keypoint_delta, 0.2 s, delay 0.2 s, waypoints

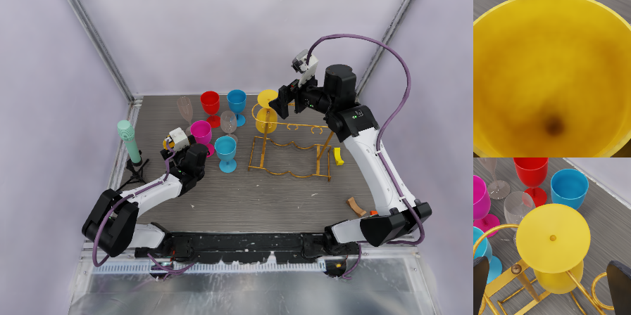R 122 568 532, -66 27 70, 72 -2 69, 87. L -248 824 494, -53 28 80, 83 1 55, 77. Camera 973, -3 87 49, 100 3 0

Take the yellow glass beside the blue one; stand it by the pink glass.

R498507502502519493505508501 L494521508485496491512496507
